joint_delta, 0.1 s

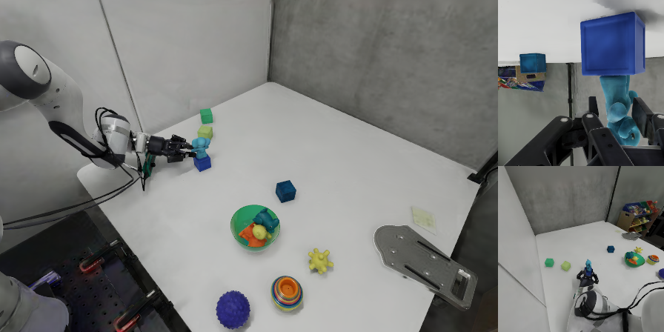R joints 60 69 -17 -85 -71 114 153, 610 286 88, 73 -64 -24, 67 74 5, 40. Camera 195 -399 750, 53 49 -69, 69 -72 2

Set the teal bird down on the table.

R522476515480514479497499
